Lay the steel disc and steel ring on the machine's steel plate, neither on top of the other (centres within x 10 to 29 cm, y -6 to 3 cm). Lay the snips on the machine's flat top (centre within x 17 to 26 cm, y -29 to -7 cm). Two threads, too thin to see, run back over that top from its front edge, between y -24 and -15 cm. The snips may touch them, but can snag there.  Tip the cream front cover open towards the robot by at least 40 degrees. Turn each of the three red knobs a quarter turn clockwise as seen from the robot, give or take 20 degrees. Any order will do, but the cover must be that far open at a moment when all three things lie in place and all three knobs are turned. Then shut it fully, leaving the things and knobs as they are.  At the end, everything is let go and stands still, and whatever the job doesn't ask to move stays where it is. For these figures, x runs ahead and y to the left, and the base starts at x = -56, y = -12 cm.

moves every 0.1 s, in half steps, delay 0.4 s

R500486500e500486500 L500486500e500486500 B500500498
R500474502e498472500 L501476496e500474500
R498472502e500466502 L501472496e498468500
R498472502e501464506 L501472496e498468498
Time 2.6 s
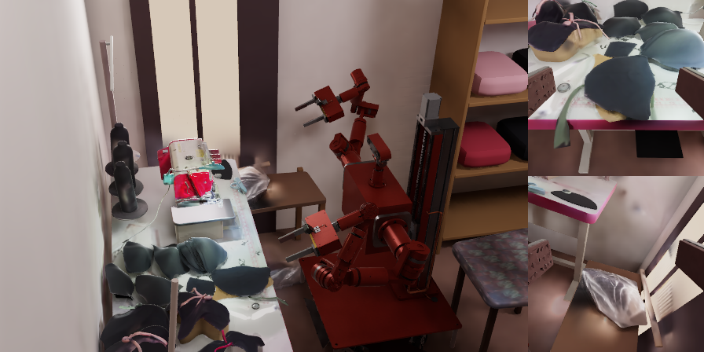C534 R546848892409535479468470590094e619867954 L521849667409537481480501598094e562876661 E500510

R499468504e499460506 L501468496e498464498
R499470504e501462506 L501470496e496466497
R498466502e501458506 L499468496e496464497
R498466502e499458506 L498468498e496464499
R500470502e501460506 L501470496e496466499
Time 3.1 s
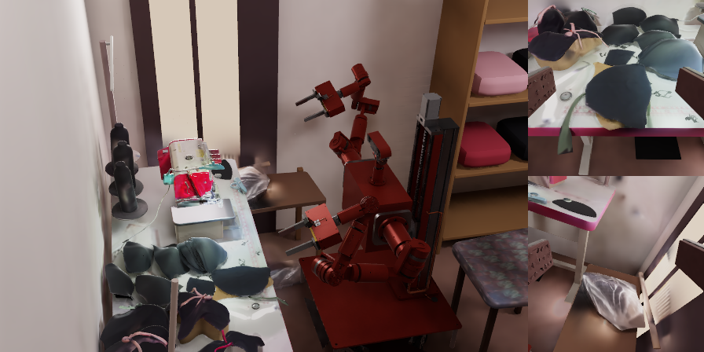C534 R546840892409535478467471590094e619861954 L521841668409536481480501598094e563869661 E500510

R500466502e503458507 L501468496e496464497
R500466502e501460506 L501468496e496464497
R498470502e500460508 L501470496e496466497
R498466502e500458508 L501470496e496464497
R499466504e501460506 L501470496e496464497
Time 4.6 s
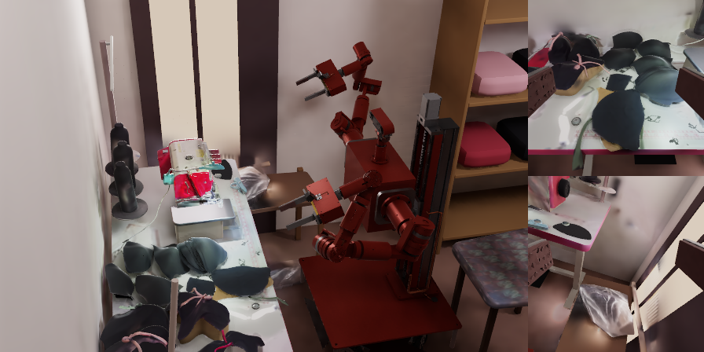C534 R546816892409535479468470590094e619836953 L521816668409536481481501598094e563844661 E500510

R500466502e501458506 L499470496e496464497
R500470502e500460508 L501472496e496466497
R498468502e500458508 L501468496e496462497
R498468502e501460506 L501468496e496462497
R500466502e501460506 L500468498e496464499
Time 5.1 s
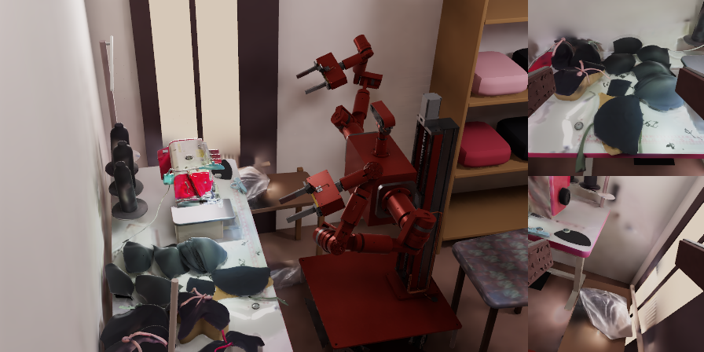C534 R546807892409535478467471590094e619828953 L521808668409536481480501598094e563836661 E500510

R499482504e501472506 L501482496e496478499
R500492502e501484506 L499494496e496490497
Re499492504 L499502496e498496498
Re499496504 L501504496e498500498
Re499498504 L501504496e498500500
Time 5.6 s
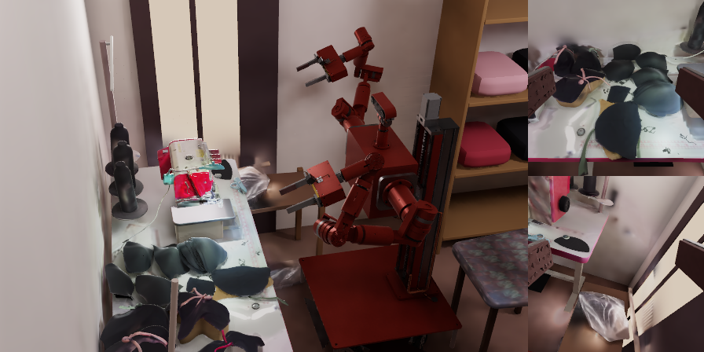C534 R546799892409535479468470590094e619821954 L521800668409536481481501598094e563829661 E500510

Re499498504 L501504496e498500500
hold
hold
hold
hold
B505499504
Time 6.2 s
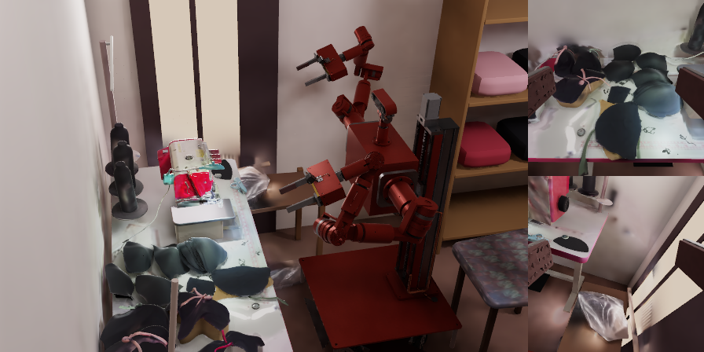C534 R546799892409535479468470590094e618820954 L521800668409537481480501598094e562828661 E500510

B510499508
B514498511
B517497513
B518497513
B518497514
B518497514
B518497514
B518497514
B518497513
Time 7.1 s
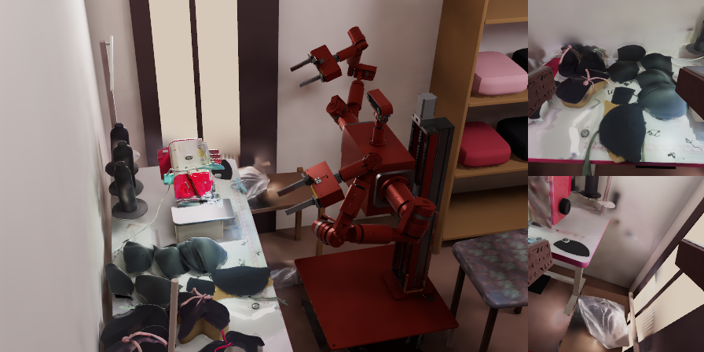C534 R538799889410535476465470589094e609820953 L519800664409537479477501597094e561828659 E500510

B518497513
B518497513
B518497514
B518497514
B518497514
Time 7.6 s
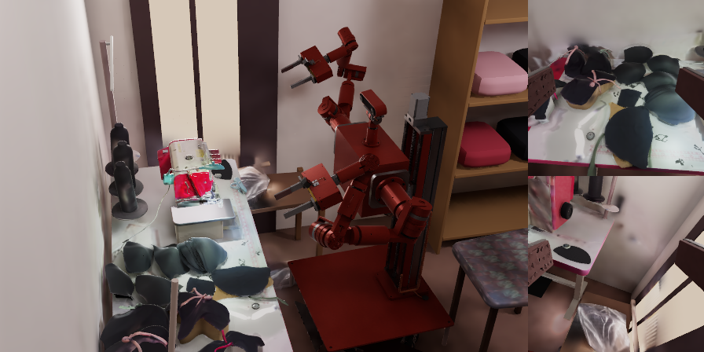C534 R528799885410535473462470588094e597820952 L517800660410537475474501597094e559828656 E500510

B517497514
B517497514
B517497514
B518497513
B518497513
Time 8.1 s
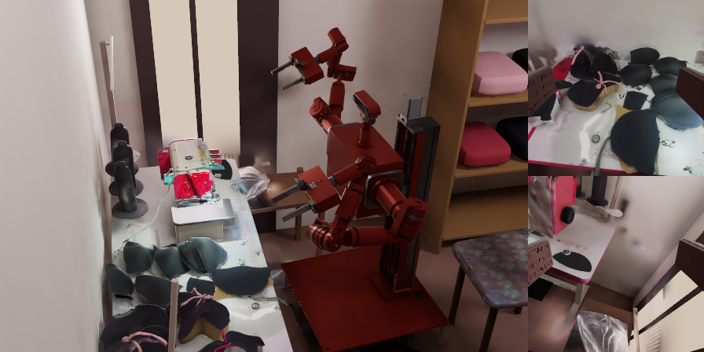C534 R518799881411535470459470586094e585820950 L516800655411537472471501596094e557828653 E500510

B513498509
B508499506
hold
hold
hold
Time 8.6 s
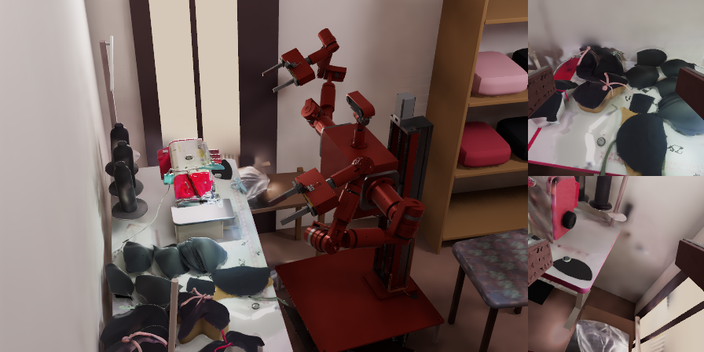C534 R509799877412535467456470585094e575820948 L514800651412537469467501595094e556828650 E500510

E443609
E443609
E480562
E498514
hold
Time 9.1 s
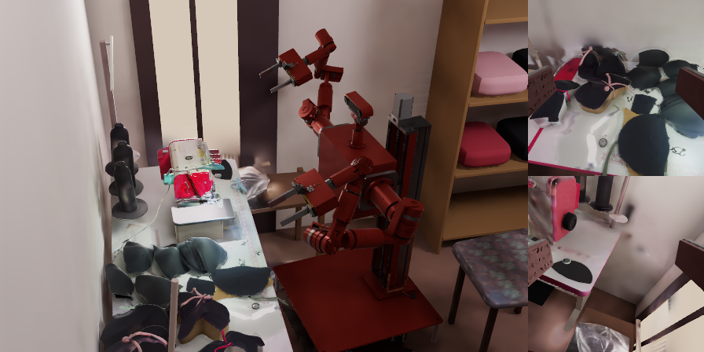C534 R508799876413535467456470585094e572820948 L514800650412537469467501594094e556828650 E498514

hold
L497522495503496494490
L493546491508494487490
L488582484511490479476
L485608480514486472478
